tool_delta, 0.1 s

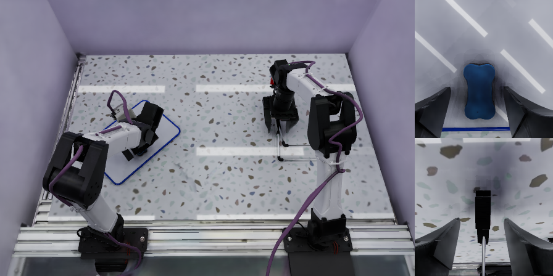R 252 941 566, 1 100 -2, 100 -1 0, 61. L -243 943 498, -46 78 44, 71 2 71, 70. Camera 969, 0 87 49, 100 0 0

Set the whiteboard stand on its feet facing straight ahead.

R499500451500509501515 L539501454500500500510
